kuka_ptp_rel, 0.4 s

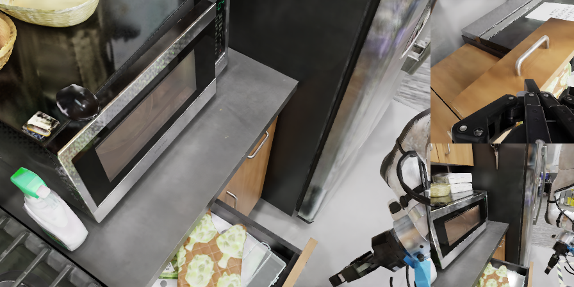R joints 13 27 -34 -157 83 119 -106, 271 12 -20, 11 71 -69, -9 70 71, 0. Camera 198 350 904, 46 -26 -85, -50 -87 0

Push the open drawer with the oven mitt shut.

PTP_REL {A1 -0.65, A2 6.24, A3 3.93, A4 5.65, A5 4.26, A6 -1.67, A7 3.98}
GRIP(0.2)
